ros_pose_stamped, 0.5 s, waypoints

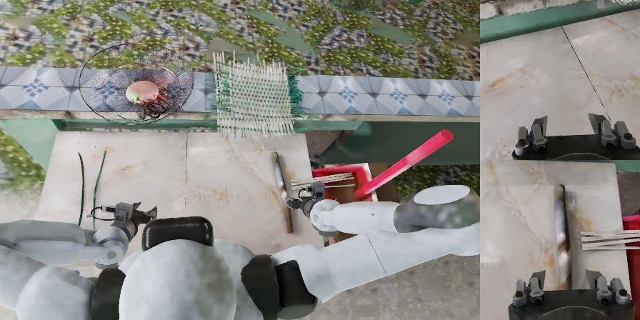R 326 -398 150, 50 0 -87, 1 -100 0, 59. L 330 162 170, 61 -20 -77, -30 -95 0, 60. Camera -27 -30 1217, 44 -14 -89, -10 -99 10
right_pose: {position: {x: 0.3263, y: -0.3975, z: 0.1500}, orientation: {x: -0.966, y: -0.005, z: -0.258, w: 0.001}}
right_gripper: {position: 0.0594}
left_pose: {position: {x: 0.3296, y: 0.1623, z: 0.1695}, orientation: {x: 0.928, y: -0.144, z: 0.338, w: 0.054}}
left_gripper: {position: 0.0603}

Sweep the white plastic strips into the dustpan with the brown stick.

right_pose: {position: {x: 0.3260, y: -0.3970, z: 0.1500}, orientation: {x: -0.966, y: 0.000, z: -0.258, w: 0.001}}
right_gripper: {position: 0.0602}
left_pose: {position: {x: 0.3299, y: 0.1621, z: 0.1691}, orientation: {x: 0.928, y: -0.143, z: 0.338, w: 0.054}}
left_gripper: {position: 0.0604}
